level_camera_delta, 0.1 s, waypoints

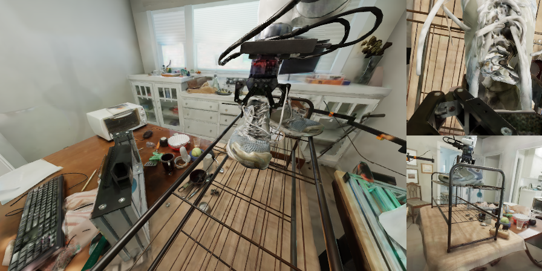R 156 155 363, -8 97 -23, -93 1 37, 71. Camera 567, 0 51 86, 100 0 0

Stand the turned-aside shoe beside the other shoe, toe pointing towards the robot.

R495498503498460501461
